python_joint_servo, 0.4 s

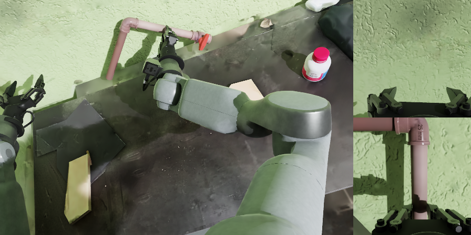R joints -19 58 -43 68 26 -23 36, 752 -210 142, 96 -10 -28, 16 -62 77, 26. L joints 54 -79 -31 -98 -5 30 9, 653 224 254, 96 -13 -25, -14 -99 0, 89. Camera 71 -239 854, 44 9 -89, -25 -94 -22
right.servo_j([-0.328, 1.006, -0.756, 1.180, 0.456, -0.400, 0.634])
right.gripper.move(0.026)
left.servo_j([0.935, -1.380, -0.537, -1.714, -0.091, 0.524, 0.151])
left.gripper.move(0.089)

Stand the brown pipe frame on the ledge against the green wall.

right.servo_j([-0.319, 1.035, -0.764, 1.119, 0.450, -0.367, 0.628])
right.gripper.move(0.000)
